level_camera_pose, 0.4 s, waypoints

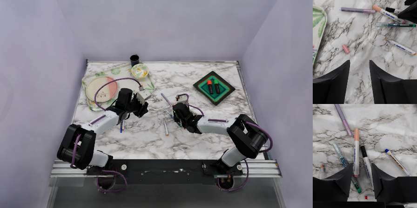R 150 918 465, -9 61 79, 98 -9 18, 41. L -58 867 473, 65 56 50, 62 -2 -78, 41. Camera 966, 1 87 50, 100 -1 0
R537730366491561579598491518041 L485717368565556550562498422041

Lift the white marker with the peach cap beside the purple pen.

R534724370486552584598498518042 L488713357583552521525498403042
